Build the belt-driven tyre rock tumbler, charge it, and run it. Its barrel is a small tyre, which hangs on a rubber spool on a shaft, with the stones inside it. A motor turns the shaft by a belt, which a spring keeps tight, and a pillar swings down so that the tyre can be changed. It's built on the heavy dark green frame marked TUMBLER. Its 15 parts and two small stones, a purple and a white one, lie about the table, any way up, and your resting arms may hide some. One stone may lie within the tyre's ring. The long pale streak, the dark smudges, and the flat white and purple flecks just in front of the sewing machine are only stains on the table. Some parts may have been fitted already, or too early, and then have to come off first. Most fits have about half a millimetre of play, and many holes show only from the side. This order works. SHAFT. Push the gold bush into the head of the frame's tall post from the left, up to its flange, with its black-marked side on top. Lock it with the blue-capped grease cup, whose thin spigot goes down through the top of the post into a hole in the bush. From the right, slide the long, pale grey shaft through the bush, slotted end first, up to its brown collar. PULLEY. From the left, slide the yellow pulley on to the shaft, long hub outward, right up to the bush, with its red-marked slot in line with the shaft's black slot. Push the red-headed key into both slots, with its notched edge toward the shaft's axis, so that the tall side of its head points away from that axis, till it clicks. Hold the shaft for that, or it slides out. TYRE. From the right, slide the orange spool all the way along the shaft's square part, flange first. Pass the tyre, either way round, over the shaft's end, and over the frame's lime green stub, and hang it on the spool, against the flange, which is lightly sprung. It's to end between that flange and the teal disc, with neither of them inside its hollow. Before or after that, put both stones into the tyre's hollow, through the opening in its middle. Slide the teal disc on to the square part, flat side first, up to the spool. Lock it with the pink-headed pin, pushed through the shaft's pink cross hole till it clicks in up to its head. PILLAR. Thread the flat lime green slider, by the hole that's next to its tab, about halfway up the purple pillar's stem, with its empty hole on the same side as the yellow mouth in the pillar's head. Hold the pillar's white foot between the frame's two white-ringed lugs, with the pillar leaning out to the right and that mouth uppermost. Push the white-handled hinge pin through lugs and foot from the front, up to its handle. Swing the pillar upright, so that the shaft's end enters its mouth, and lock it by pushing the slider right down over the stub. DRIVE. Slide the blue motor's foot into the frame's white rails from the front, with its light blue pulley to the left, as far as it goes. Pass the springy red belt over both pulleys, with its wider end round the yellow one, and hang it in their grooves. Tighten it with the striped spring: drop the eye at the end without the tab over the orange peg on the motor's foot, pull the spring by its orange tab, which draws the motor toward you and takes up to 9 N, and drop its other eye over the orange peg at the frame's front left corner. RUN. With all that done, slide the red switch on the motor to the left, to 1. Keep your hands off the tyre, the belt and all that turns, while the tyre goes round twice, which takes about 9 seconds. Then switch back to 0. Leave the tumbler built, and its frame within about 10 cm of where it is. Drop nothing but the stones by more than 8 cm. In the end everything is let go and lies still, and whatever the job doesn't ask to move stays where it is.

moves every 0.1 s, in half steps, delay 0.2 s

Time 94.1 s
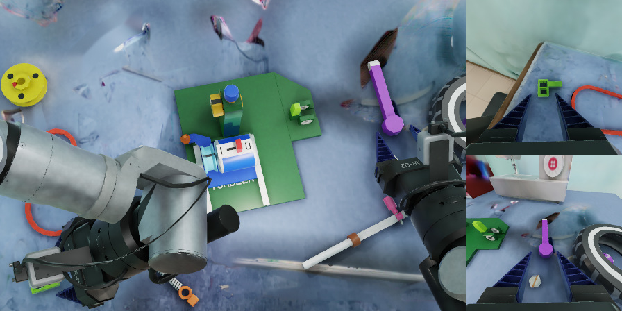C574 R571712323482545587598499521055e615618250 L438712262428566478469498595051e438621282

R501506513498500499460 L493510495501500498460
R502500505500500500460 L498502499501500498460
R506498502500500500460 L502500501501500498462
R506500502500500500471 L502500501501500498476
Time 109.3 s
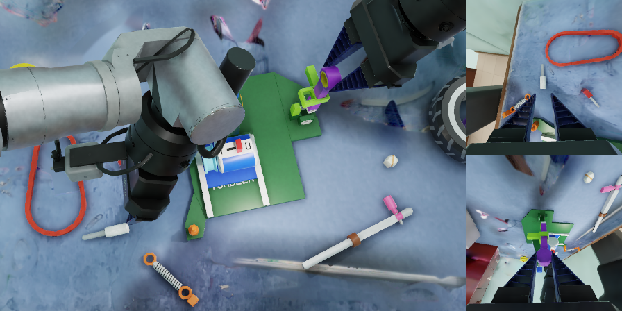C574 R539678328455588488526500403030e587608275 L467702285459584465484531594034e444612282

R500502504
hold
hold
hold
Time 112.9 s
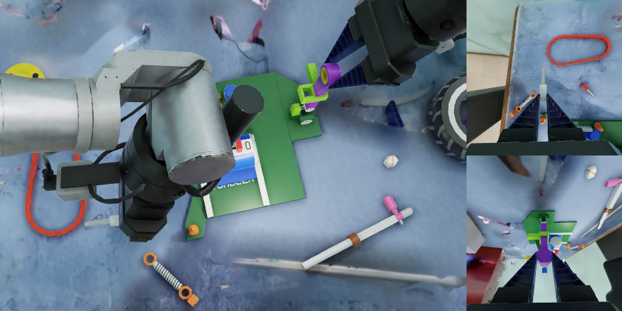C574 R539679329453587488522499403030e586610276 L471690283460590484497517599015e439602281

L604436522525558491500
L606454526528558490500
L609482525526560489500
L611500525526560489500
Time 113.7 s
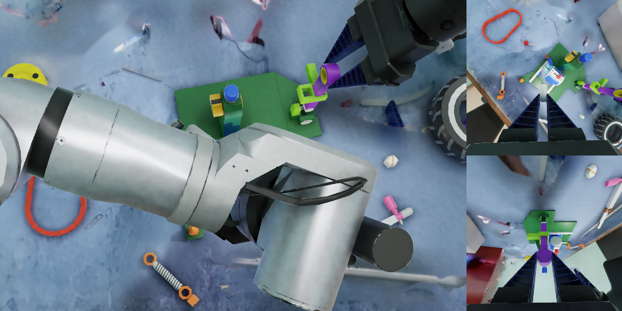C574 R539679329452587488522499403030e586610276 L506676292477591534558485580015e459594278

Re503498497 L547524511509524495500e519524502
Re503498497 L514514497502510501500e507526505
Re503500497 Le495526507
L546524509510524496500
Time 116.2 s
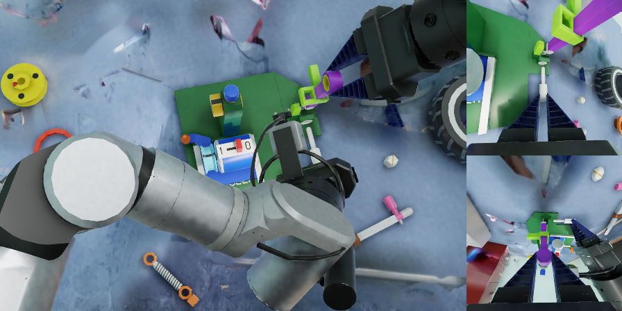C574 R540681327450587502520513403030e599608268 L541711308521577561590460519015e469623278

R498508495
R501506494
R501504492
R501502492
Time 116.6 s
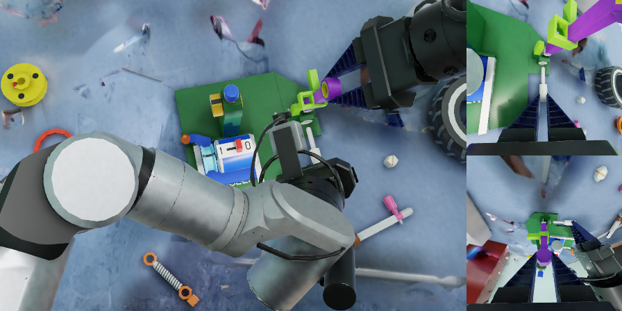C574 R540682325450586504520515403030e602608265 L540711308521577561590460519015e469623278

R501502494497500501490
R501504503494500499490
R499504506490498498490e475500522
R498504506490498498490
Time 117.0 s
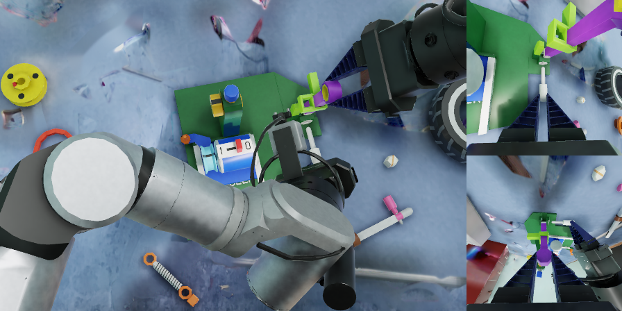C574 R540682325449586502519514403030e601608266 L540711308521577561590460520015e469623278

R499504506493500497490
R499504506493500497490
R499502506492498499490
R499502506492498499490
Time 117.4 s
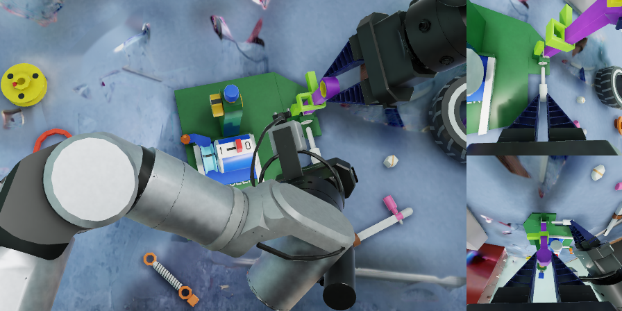C574 R539683327451587497520508402030e596609270 L540711308521577561590460520015e469623278

R499502506493500497490
R499502506494500498490
R501502507494500499490
R502504505
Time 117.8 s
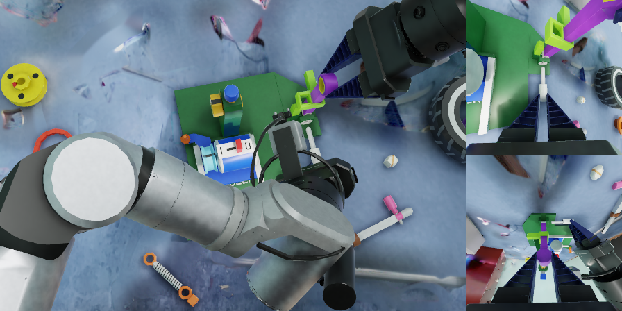C574 R539683328452587492521503402030e591610273 L540711308521577561590460520015e469623278

R500506504496500498490
R499504502
hold
hold
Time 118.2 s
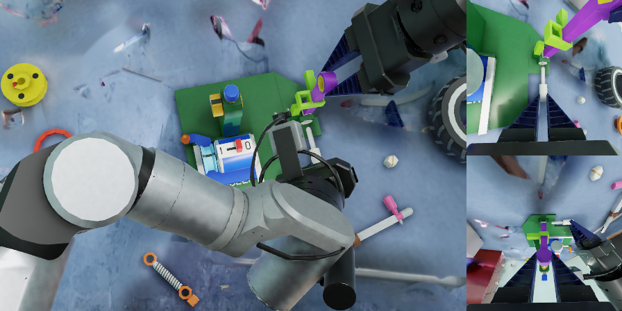C574 R538684329452587489521500402030e588612275 L540711308521577561590460520015e469623278

hold
R502502501
R502506501
R500510500
R500512500
R499510502
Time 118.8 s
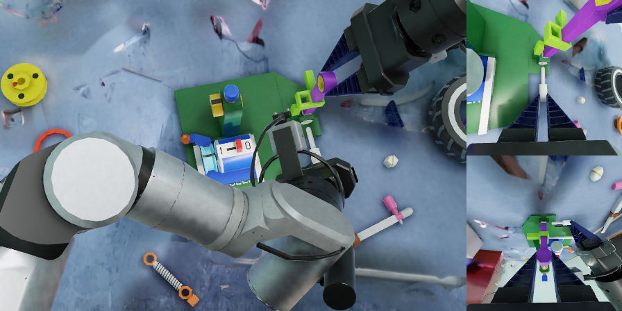C574 R539685329452587489522500402030e587612275 L540711308521577561590460519015e469623278

R499504502
hold
hold
hold
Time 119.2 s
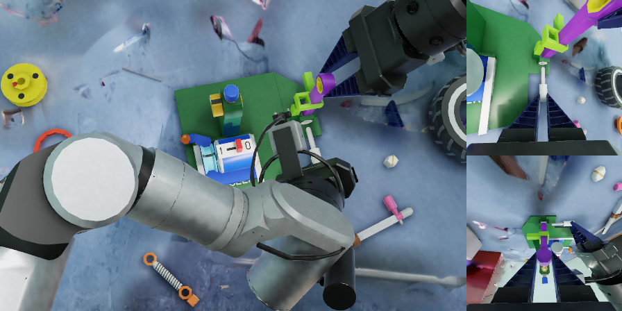C574 R539686329452587489522500402030e587613276 L540711308521577561590460519015e468623278

L499500506
L497502512500504500500
L496502516
L495500513
L498500514e488518502
L496500520e486520503
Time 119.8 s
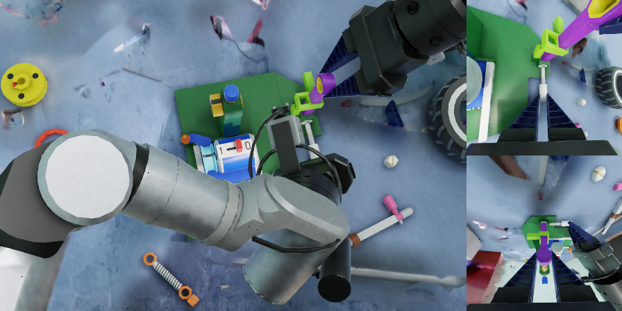C574 R539686329452587489522500402030e587613276 L540711310522577560590460518015e467623278

L497500518
L497498516
L498498510
L499496508
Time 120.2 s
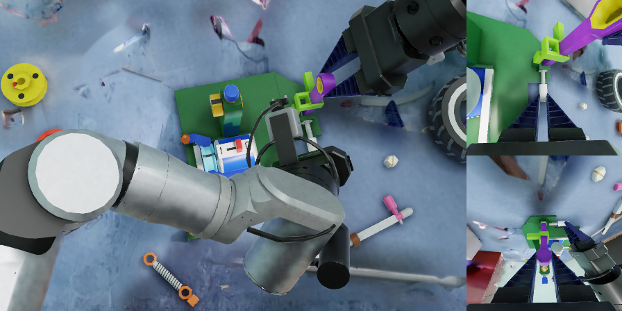C574 R539686329452587489522500402030e587613276 L539712313522577560590460517015e465625279

L499496508
L499496508
L499496508
L499496508
L497496507
L497498507
L497498507
L498498506
L498498506
L498498506
L498498506
R496500498 L498498506
R494500498 L498498506
R496496498
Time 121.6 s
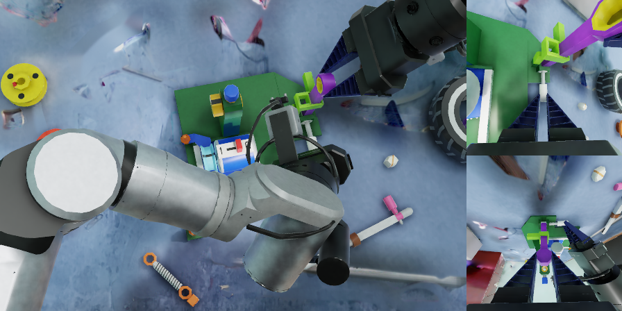C574 R538686329452587489522500402030e587613276 L539712314522577560590460518015e465625279

R498494499
R502494501
R504494500
R506496501
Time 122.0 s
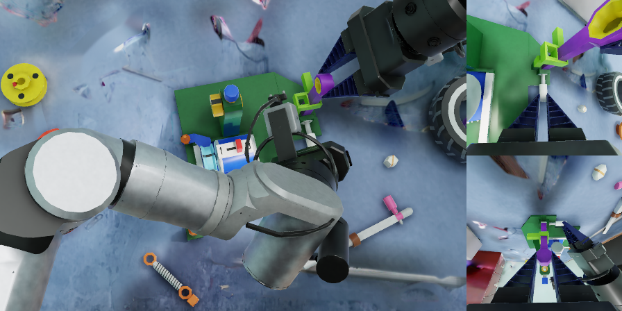C574 R538686329452587489521500402030e587613275 L539711314522576561590460518015e465625279

R506500501
R504502500
R500506500
R498504499
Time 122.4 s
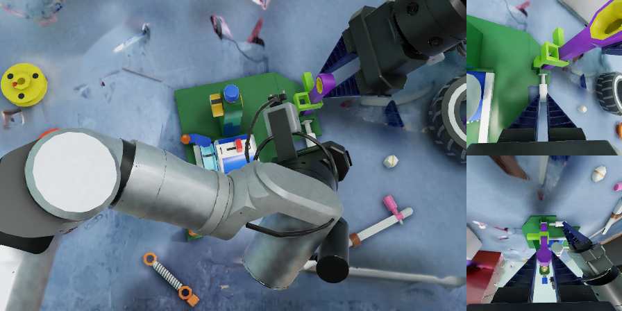C574 R539686329452587489522500402030e587613275 L539711314522576561590460518015e465625279

R496504498
R496500498
R498498499
hold
hold
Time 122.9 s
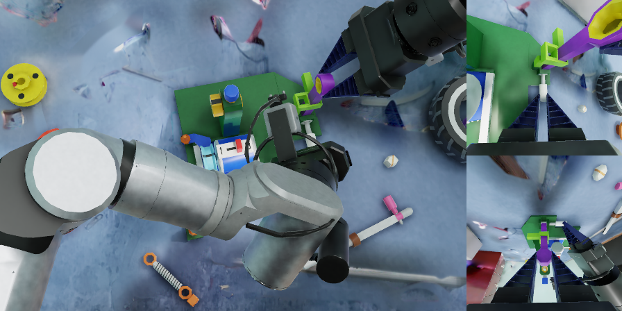C574 R538686329452587490521500402030e587613275 L539711314522576561590460518015e465625279

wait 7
L499498508
L497498516498502499500
L495498526
L492494534
L491492537
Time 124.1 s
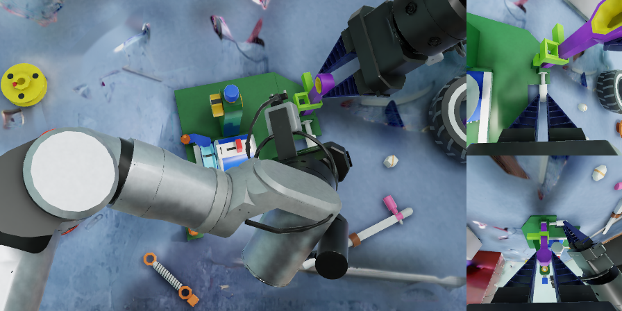C574 R538686329452587489522500402030e587613276 L540712314524578558590460517015e464625279

L487492540504494500500
L485492541504494500500e486510503
L484490543506496501500e484510502
L485490541507494499500
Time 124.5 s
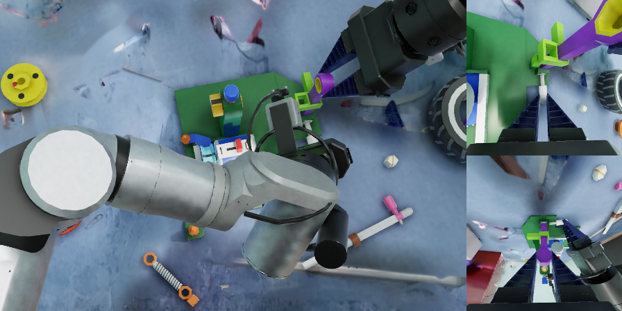C574 R538686329452587489522500402030e587613276 L540713315524579556590460517015e464625279

L485488541508494501500
L484488539508494501500
L484488537508494501500
L484488537508494501500
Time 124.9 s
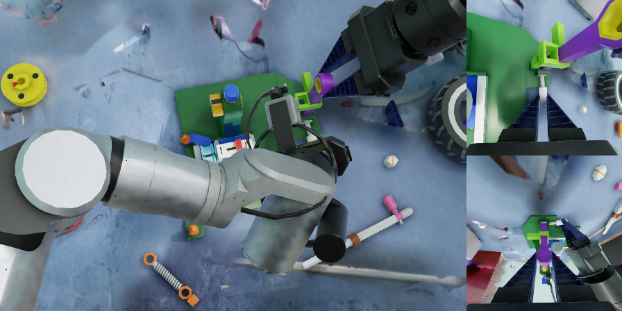C574 R538686329452587489522500402030e587613276 L540713315525579556590460517015e463627279

L484488537508496501500
L485488535508496501500
L485488535508496501500
L485488535508494501500
L483488534506494501500
L484488532506496501500
L484488532508496501500
L486488533507496503500
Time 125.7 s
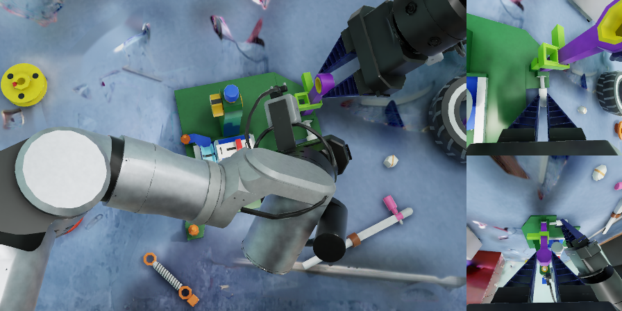C574 R538686329452587489522500402030e587613276 L540713316525579556590459517015e463626279

L492494518
L494494515
L494494515
L494494515
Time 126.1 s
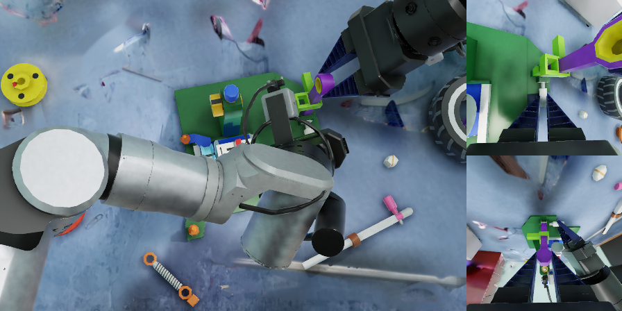C574 R538686329452587489521500402030e587613276 L539712319524578558590460517015e462626279

L495494513
L495494513
L495494513
L495494513
L495494513
L495494513
L495494513
R504498500 L493496510
R508498501 L494496508
R506500501 L494494508
R502504501 L494494508
R497502501 L496494509
R494500499 L499494508
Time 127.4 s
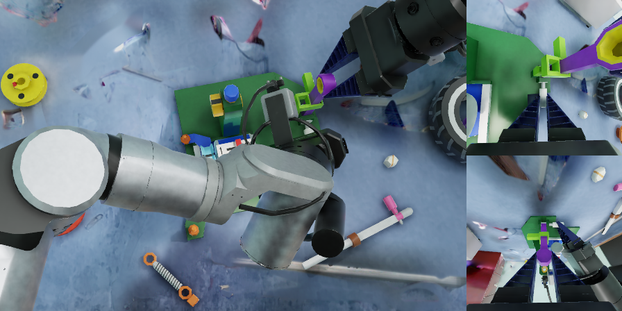C574 R539686329452587489522500402030e587613276 L538712319523578559590460517014e462626279

R496496498 L498496510
R498494499 L499498508
R500496500 L496498509
R500498500 L496496509
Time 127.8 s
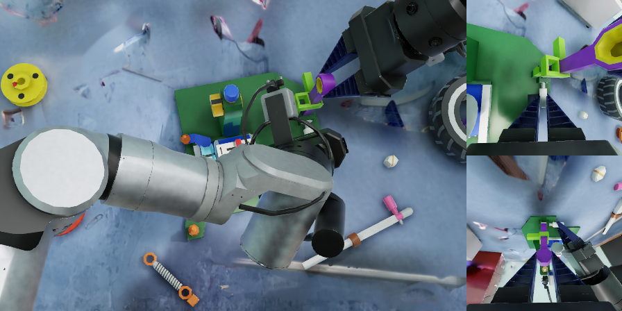C574 R539686329452587490521500402030e587613275 L538712319523578559590460517014e462626279

L496496509
L496496509e494508499
L496496509
L496496509
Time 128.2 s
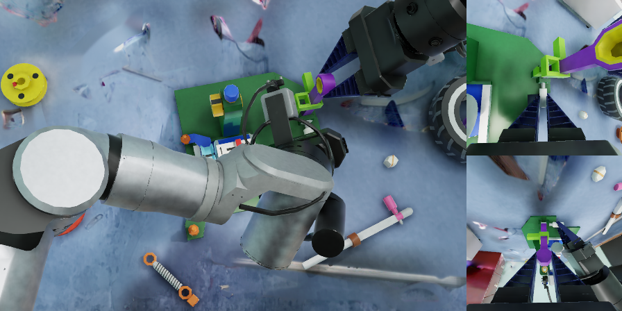C574 R539686329452587489521500402030e587613275 L538712319523578559590460517014e462626279

L496496509
L496496509
L496496509
L496496509
L496496509
L496496509
L497496507
L497496507
L496496509
L497500507503498499490
L498502506
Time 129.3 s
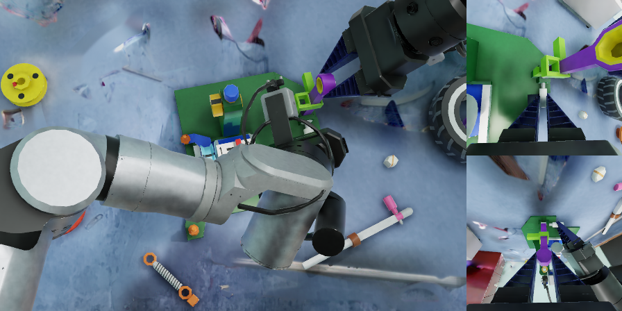C574 R539686329452587489521500402030e587613276 L538712319523578559590460517014e462627279

L498502504
L498504504
L498504506
L498504510
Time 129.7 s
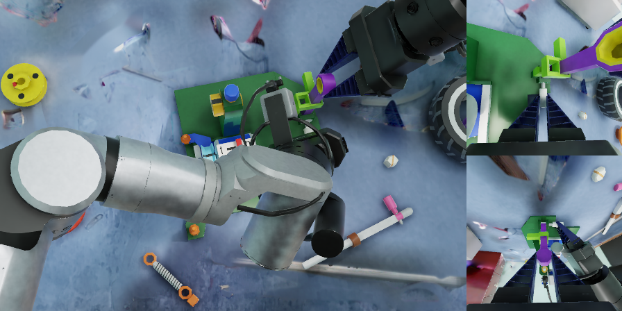C574 R539686329453587489521500402030e587613276 L538712319523577559590459518014e462628279

L497504512
L496504516
L496504514
L496504514
L500500500500500500490
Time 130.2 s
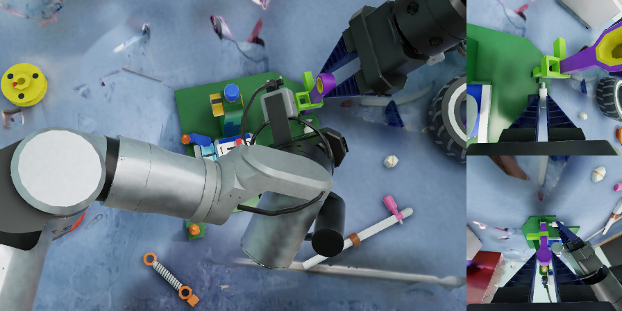C574 R539686329453587489521500402030e587613276 L539712319524577559590459518014e462628279

L500500500
hold
hold
hold
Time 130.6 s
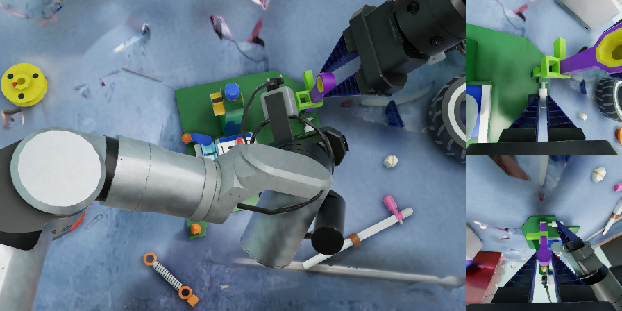C574 R539686329452587490521500402030e587613275 L539712320524577559589459517014e462628279

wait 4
R500500500500500500504 L500500496500500500504
L499500491
R499498502 L501502494
L502504496501500503500
R501498503 L503504499503498503500
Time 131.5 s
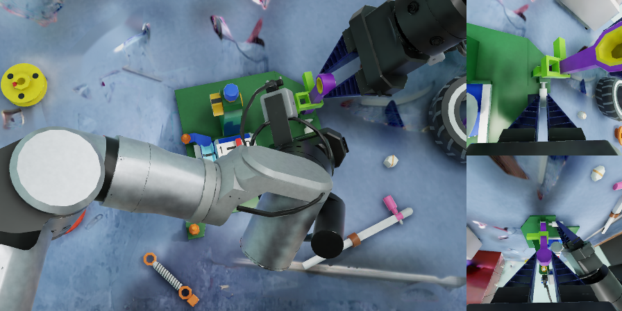C574 R539686329452587489522499402030e587613275 L539711319524577559589459518015e462628279

R501498503 L503504499
R503498503 L503504499502498501500
R502498505 L503502499504498502500
R502498505 L502504501
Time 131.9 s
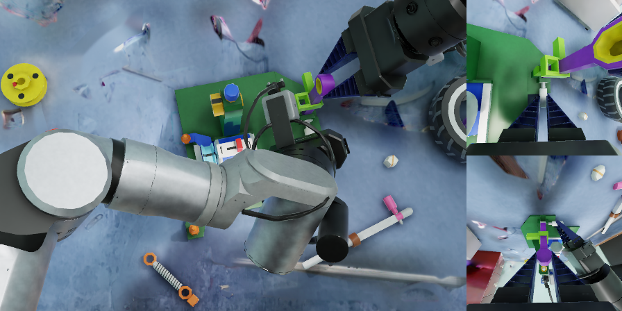C574 R538686328452587489522499402030e587613276 L539712319522576561590460518014e463628279

R503496503 L501504503
R503496503 L501502507
R502496505 L501502509
R500498504 L498502510
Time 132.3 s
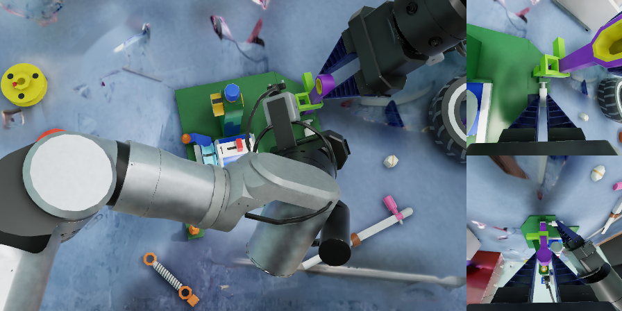C574 R539686328453587489522499402030e587613276 L539712319521576562590460518014e464628278

L498502510
L498502510e496512498
L498502510e496512498
L497502507
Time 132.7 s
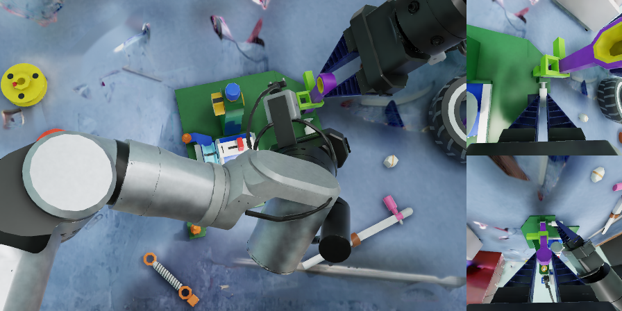C574 R539686329453587489521500402030e587613276 L539712320521576561590461518014e464628278

L497502507
L497502507
L497502507
L497502507
L497502507
L497502507
L497502507
L497502507
L497502507
L497502507
L497500503500500500490
L499500497
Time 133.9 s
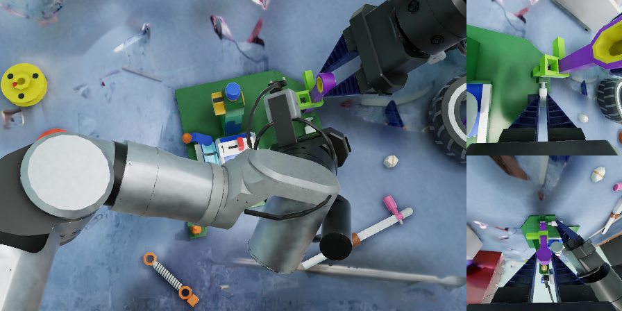C574 R539686329452587489521500402030e587613276 L539712320521576561590460518014e463629278

L499500497500500500514
L499502497500500500507
L501502498
L499504497
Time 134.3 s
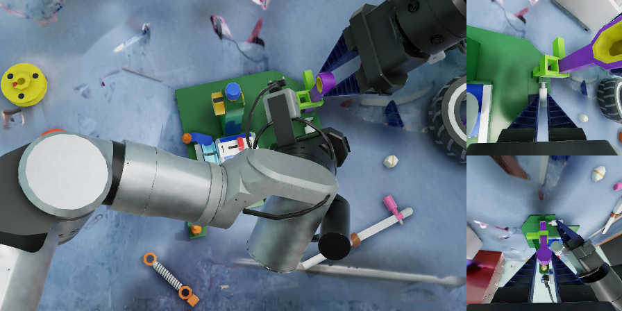C574 R539685329452587489521500402030e587613276 L539711320522576561590460517022e463629278

L499504497
L499504497
L499504497
L500502489
L501500483
L505498483
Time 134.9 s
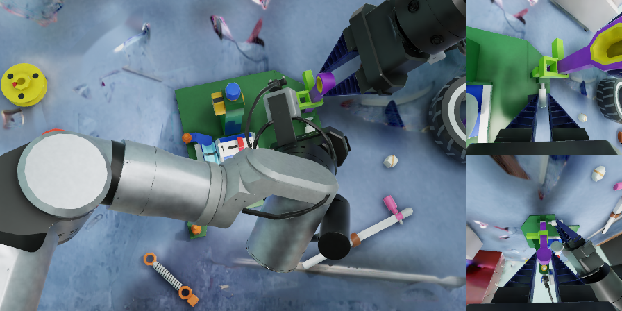C574 R539685329452587489521500402030e587613276 L538711320521576562590460518020e463629278

L508496486
L508496491500500500480
L509496493500500500480
L505500493500500500487
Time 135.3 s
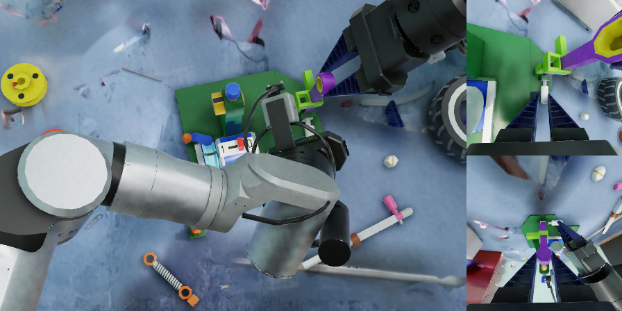C574 R539685329452587489521500402030e587613276 L538711318521576562590461518014e463629278

L505500493499502497487
L505500493498502499487
L504500495
L504500500
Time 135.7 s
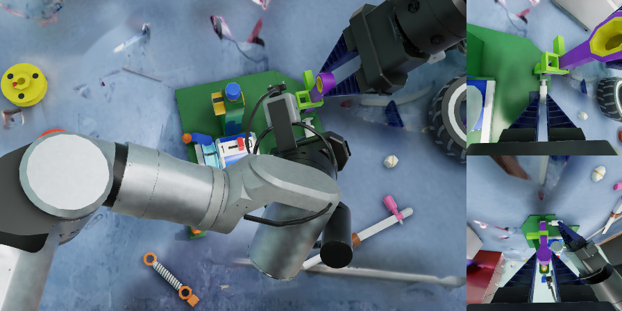C574 R539685329452587489521500402030e587613276 L538711318521576562590461518014e463629278

L503500503
L501500507
L500500511
L498498514
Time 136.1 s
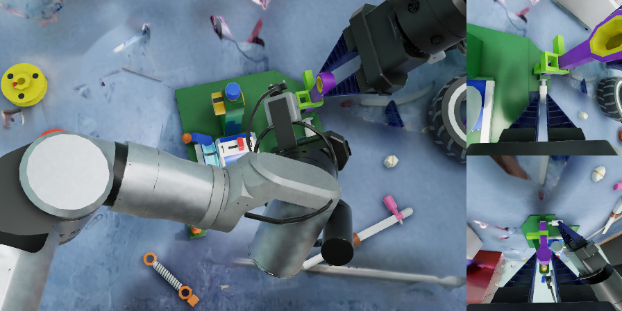C574 R539685329452587489521500402030e587613276 L539711318521577561590461518014e463629278

L497498518e491510501
L495498522e491510501
L495498522
L496496520
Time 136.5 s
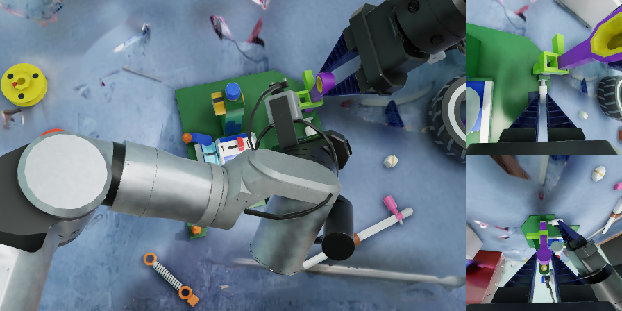C574 R539685329452587489521500402030e587613276 L539712318521577560591461518014e463630278

L494496519
L494496519
L494496519
L494496519
L494496519
L494496519
L494496519
L494496519
L494496519
L494496519
L494496519
R500504500 L496496516
R500506500 L496498509
R497504501 L496498509
R494504499 L496498509
R494500499 L496498509
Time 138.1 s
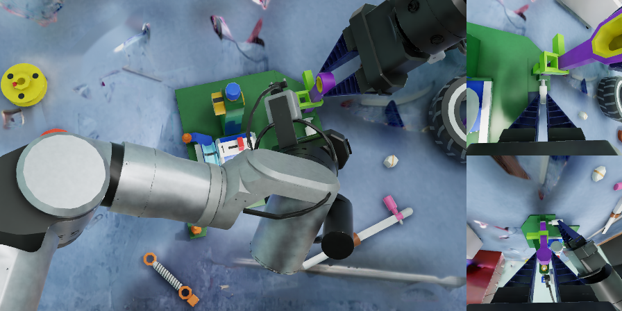C574 R539685329452587489522500402030e587613276 L539712319521577560590461518014e463630278

R494498498 L498498510
R498496499 L498498510
R500494500 L496498509
R504494500 L496498509
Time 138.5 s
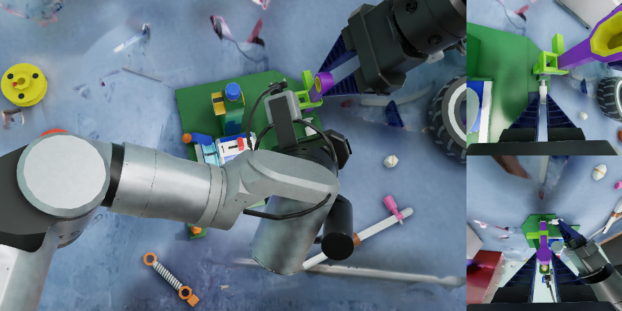C574 R538685329452587490521500402030e587612276 L539712319521577560590461518014e463630278

R506494501 L496498509
R507496503 L496498509
R506498502 L498498510
R501502503 L498498510
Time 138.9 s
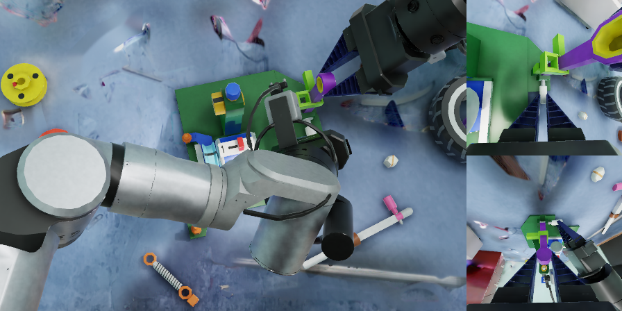C574 R539685329453588489522500402030e587612276 L539712319521577560590461518014e463630278

R497504501 L496498509
R496502500 L496498509
R492502499 L498498510
R494502499 L498498510
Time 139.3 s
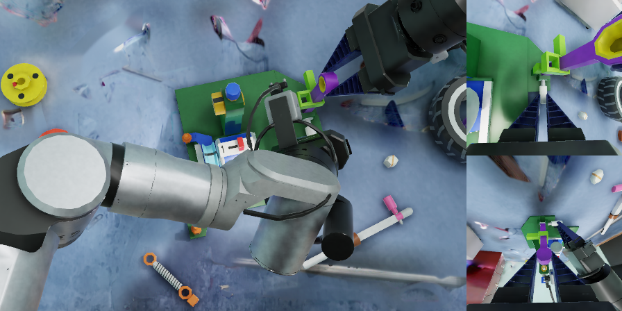C574 R539685329452587489521500402030e587613276 L539712319521577560590461518014e463630278

R496502500 L496498509
L496498509
L498498510
L498498510
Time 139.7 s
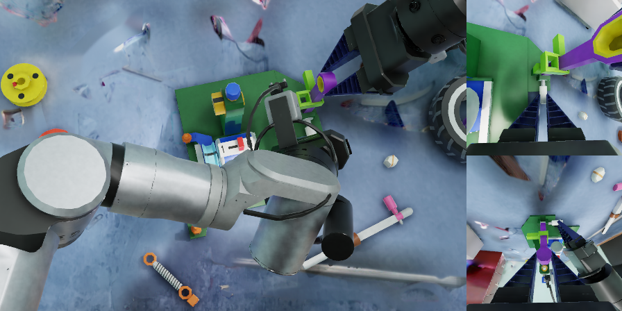C574 R539685329452587490521500402030e587613276 L539712319521577560590461518014e463630278

L496498509
L496498509
L496498509
L498498510
L498498510
L496498509
L496498509
L496498509
L498498504
L500500496
L501500494500500500490
R502502501 L501502492496502500490
L501502494
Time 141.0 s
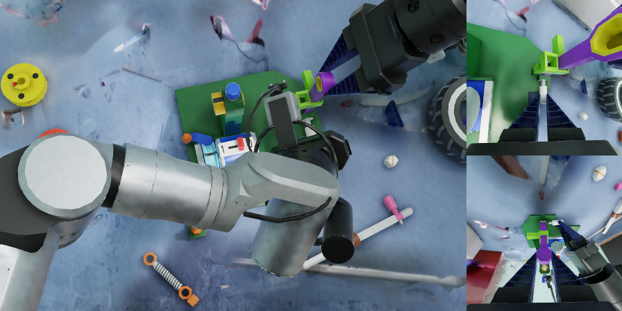C574 R538685329452587490521500402030e587613276 L539711318521576561590461518014e463630278

hold
L500502496496502500490
L500500496494502499490
hold
